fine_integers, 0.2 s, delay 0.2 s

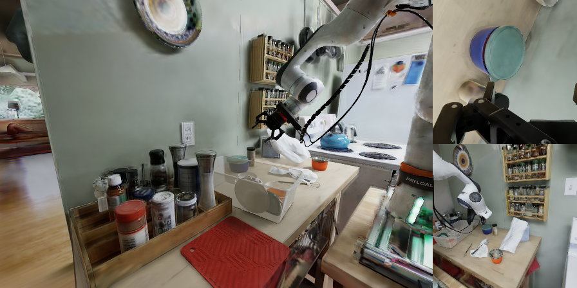R 556 43 188, 58 45 -67, 54 40 74, 88. Camera 32 756 326, 75 -63 -20, -64 -76 -1
55576,4339,18814,11599,23174,10332,8800

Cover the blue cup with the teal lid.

54433,3680,19336,11951,23329,9716,8778
